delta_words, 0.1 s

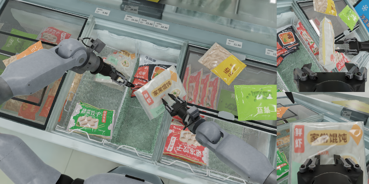R 128 1095 387, -49 49 72, 80 -6 59, 36. L -41 972 412, 66 75 -6, 50 -50 -70, 90. Camera 1254, 0 94 35, 100 0 0

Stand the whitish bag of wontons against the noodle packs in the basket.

R left 30 down 7 near 15 tipaway 11 ccw 7 tipright 2 close 36 L right 0 tipaway 0
